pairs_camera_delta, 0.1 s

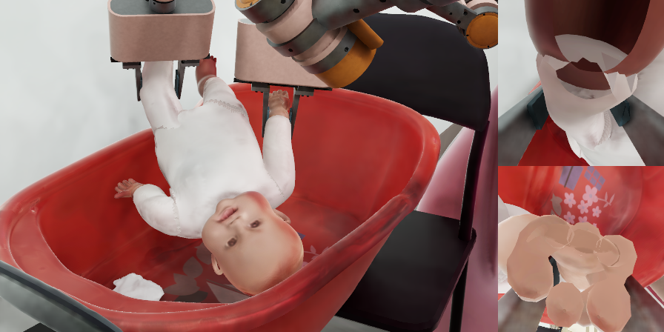R 43 -57 1036, -9 92 37, 100 9 3, 31. L -140 -118 1058, -13 66 74, 97 -7 24, 53. Camera 621, 0 -92 -40

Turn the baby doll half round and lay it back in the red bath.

R: position x=+9 y=+38 z=-18 rotation rx=-4.5 ry=+12.4 rz=+4.2 grip=-31 | L: position x=+21 y=+21 z=+20 rotation rx=+4.5 ry=+9.9 rz=+1.0 grip=-41
